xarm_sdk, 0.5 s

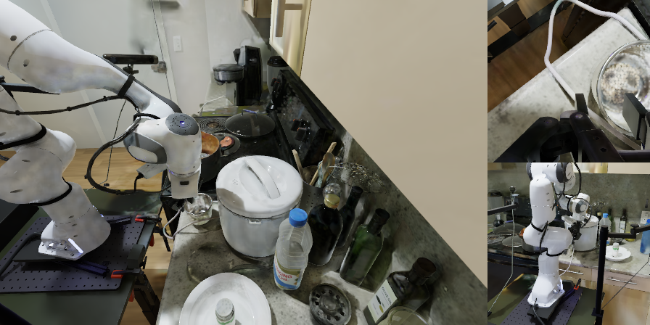R 376 6 83, -17 21 -96, 58 81 8, 36. Camera 556 -519 639, 2 80 -59, 100 -2 0
arm.set_servo_cartesian([376.2, 5.6, 83.4, 175.3, -15.0, 145.7])
arm.set_gripper_position(345)

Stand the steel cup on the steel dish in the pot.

arm.set_servo_cartesian([384.7, 2.5, 78.2, 173.9, -14.2, 147.1])
arm.set_gripper_position(347)
